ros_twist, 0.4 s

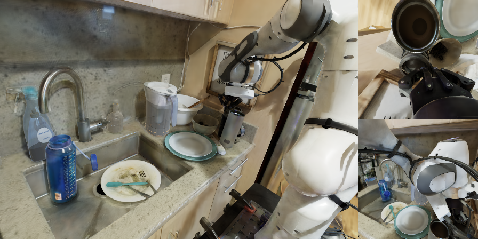R 487 -416 327, 17 -19 -97, 76 65 1, 12. Camera 30 502 687, 59 -69 -42, -71 -69 13

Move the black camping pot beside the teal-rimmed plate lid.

twist: {linear: {x: 0.007, y: 0.020, z: 0.138}, angular: {x: 0.01, y: 0.01, z: 0.25}}
gripper: {position: 0.000}
